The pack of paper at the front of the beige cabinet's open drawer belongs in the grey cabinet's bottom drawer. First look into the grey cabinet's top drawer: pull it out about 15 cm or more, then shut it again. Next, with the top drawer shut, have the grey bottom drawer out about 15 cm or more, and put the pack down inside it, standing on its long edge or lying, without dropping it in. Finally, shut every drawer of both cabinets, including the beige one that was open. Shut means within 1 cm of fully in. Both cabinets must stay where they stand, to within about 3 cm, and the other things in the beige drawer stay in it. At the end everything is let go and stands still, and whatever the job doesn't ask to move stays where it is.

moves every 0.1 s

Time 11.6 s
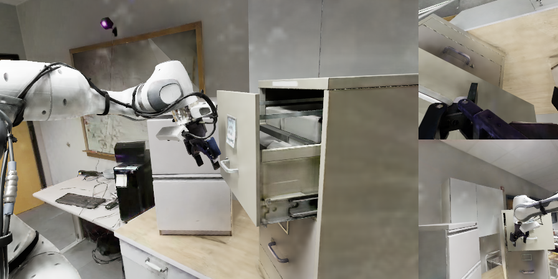C513 R497569443530595508440513579087e396516350

R490497510497496495500
R480494520494491490500
R478493522494491489500
R473492525493489487500
R472490525493488485500
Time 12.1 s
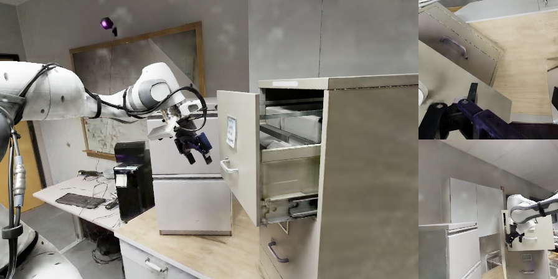C513 R490567450538592505434524571087e395516350

R478491520495490486500
R476490522495490485500
R475490524494489484500
R479491520495490486500
R476491523494489486500
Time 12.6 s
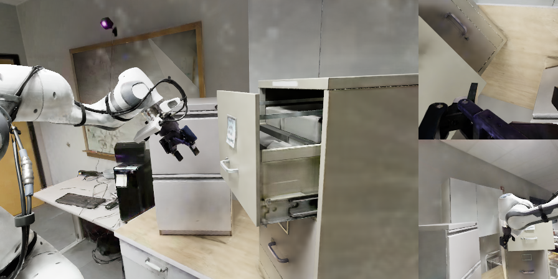C513 R480564460553585504430541558087e392517350

R475490525494488485500
R480490521495490487500
R477490524494489486500
R476489527493488485500
R480491523494490487500
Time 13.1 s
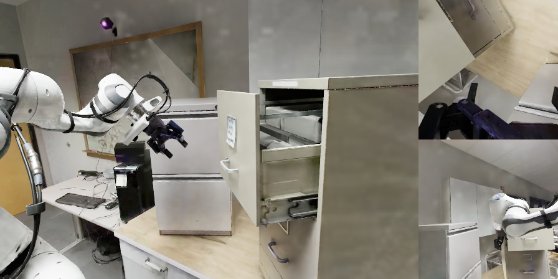C513 R470561469565576506430557543087e390517351

R477491527494489486500
R476491529493489485500
R481492526494491487500
R477491529494490487500
R476489531493489486500
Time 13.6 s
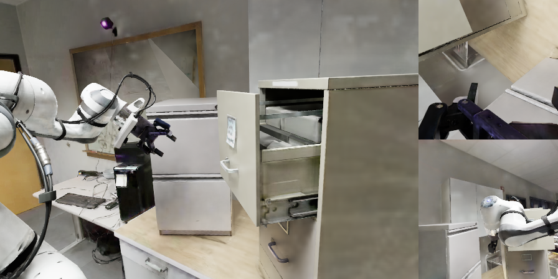C513 R461559478576564510436571528087e389517353

R480488527494490488500
R477487530494490487500
R475486532493489486500
R479487528493491488500
R476488530492490487500
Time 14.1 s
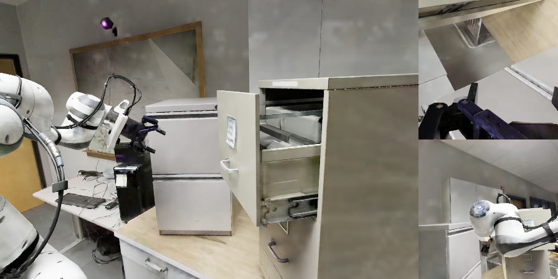C513 R451556488583552518445583513087e389516356

R475486531491489486500
R479487527492491487500
R477487528491490487500
R475485530490489486500
R479486527491491488500
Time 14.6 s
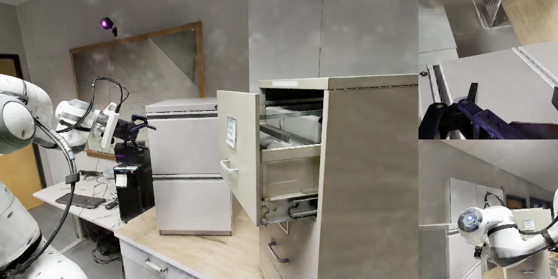C513 R441553498588540526459591499087e390516361

R476486529491490487500
R474486532490489485500
R478487528491491487500
R476488529491491487500
R477487528491491488500
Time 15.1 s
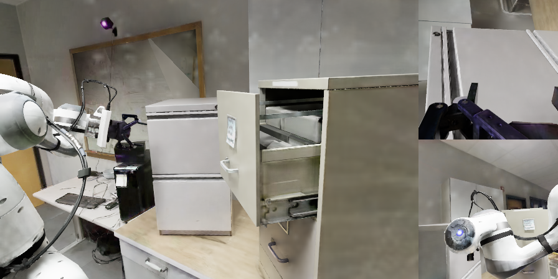C513 R431550507589528536475596486087e392516366

R478487528492491488500
R485490521494494491500
R487491518494495492500
R489491516495496493500
R489490515495496493500
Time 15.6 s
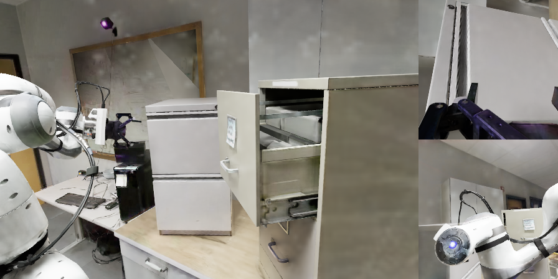C513 R425548514588521543487597478087e393516370

R490490514496497494500
R491491512496497494500
R492492511496498495500
R493492510496498495500
R493492510496498495500
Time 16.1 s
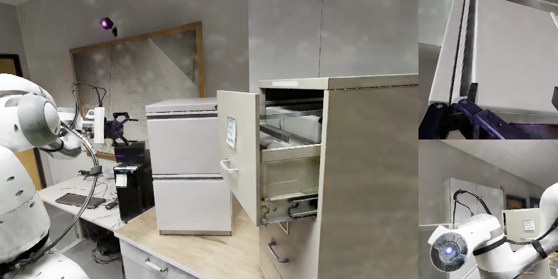C513 R422547517587518546493597475087e394516372

R494492510497498496500
R496493508498499497500
R498494506498500497500
R499494504
R499494503
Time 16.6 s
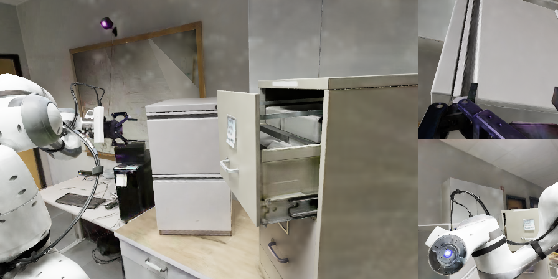C513 R421547518586517547496596474087e395516373

R499494503
R499494503
R500495503
R500497503
R500499502
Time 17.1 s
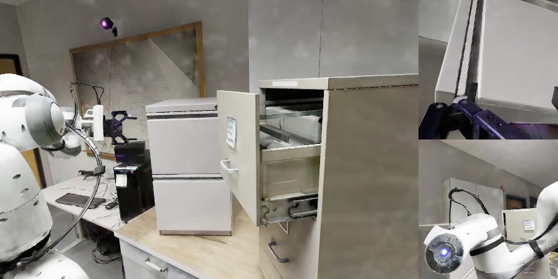C513 R421545519587516547497596472087e395516374

hold
hold
hold
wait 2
R506503512
R511506525500498500500
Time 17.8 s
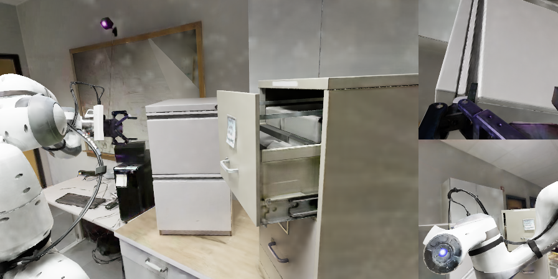C513 R421545520587515547498596472087e396516376

R519507533
R526507536
R529506532
R527503528
R520502522
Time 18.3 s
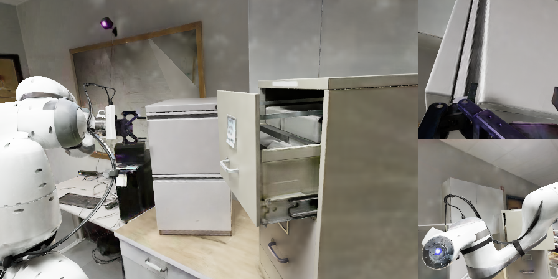C513 R429547530587515547499596472087e402517385

R515501519
R512500516
R512500514
R510498515
R508498515
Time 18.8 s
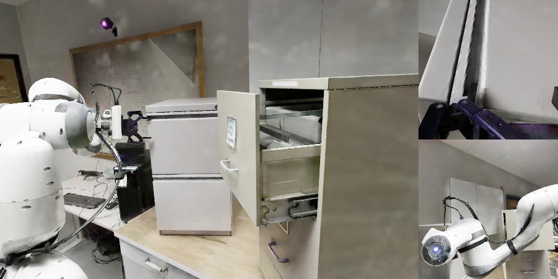C513 R433548534587516547498596472087e405519389

R506497515
R505496515
R503498513
R503501514
R503507512
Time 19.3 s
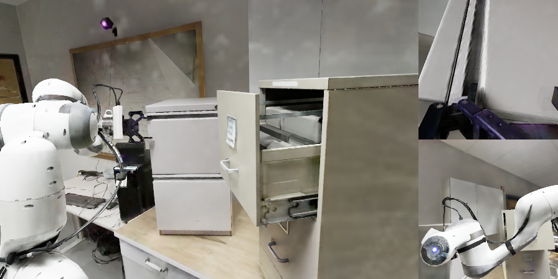C513 R433548535587515546498596472087e406519390

R503513510
R502521507
R502529504501498502500
R501539500501498502500
R500548496500498503500
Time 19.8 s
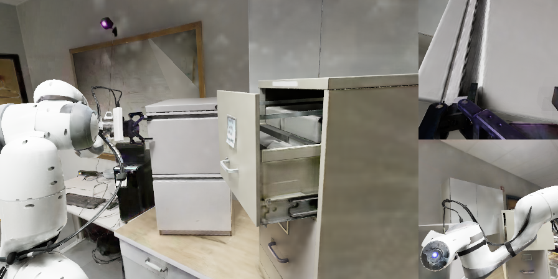C513 R434549535588512546500596474087e406519390

R499548487499498504500
R498548477498498505500
R496548463497498506500
R495548449497499506500
R494548438497499507500
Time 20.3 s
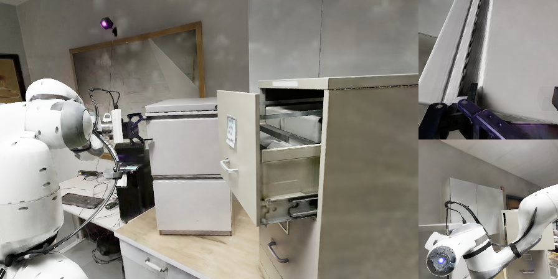C513 R434549531587510548503597475088e403518385

R494548445497499507500
R494548442497499507500
R494549440497499507500
R495549450497499508500
R494549446497499508500
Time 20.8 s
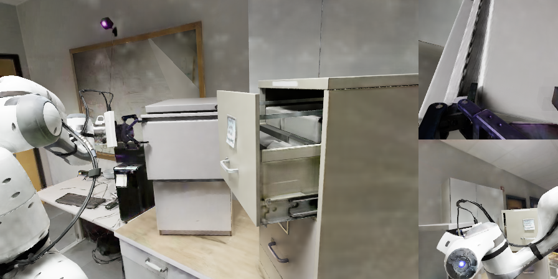C513 R432549517588508547504597475088e394516371

R494549442497499508500
R493549439497499508500
R494549449497499508500
R495549457497499508500
R495549461496499509500
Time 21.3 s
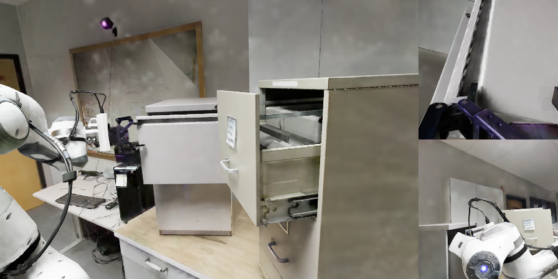C513 R431549504588507547505597476088e387517357

R495549463496499509500
R495549464496499510500
R495549465496499509500
R496549468496498509500
R496549471495498509500
